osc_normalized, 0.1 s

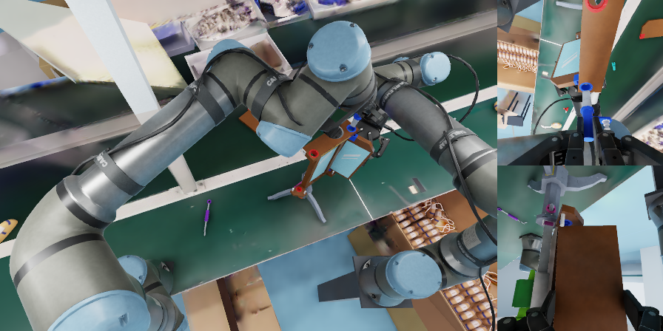R 310 -244 296, -75 52 -41, -55 -83 -6, 80. L 322 -210 504, 34 -42 -84, 78 62 0, 14. Camera -80 39 1008, 46 1 -89, -1 -100 -2

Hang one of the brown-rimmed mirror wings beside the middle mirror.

[0.004, 0.006, 0.004, -0.020, 0.005, -0.001, 0.09, 0.000, 0.000, 0.000, 0.000, 0.000, 0.000, 1.00]
